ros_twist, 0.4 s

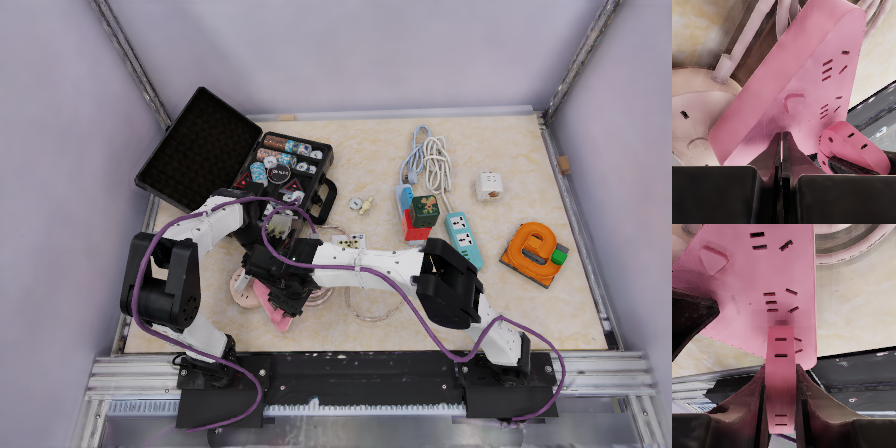R 126 174 82, 16 20 -97, -48 -84 -25, 16. L 191 205 70, -19 -33 -93, -43 -82 38, 0. Camera -173 22 982, 49 3 -87, 0 -100 -4

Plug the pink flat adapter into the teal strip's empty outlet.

right_twist: {linear: {x: -0.001, y: -0.001, z: -0.004}, angular: {x: 0.00, y: 0.00, z: 0.02}}
right_gripper: {position: 0.000}
left_twist: {linear: {x: 0.000, y: -0.002, z: 0.001}, angular: {x: 0.00, y: 0.00, z: 0.00}}
left_gripper: {position: 0.000}
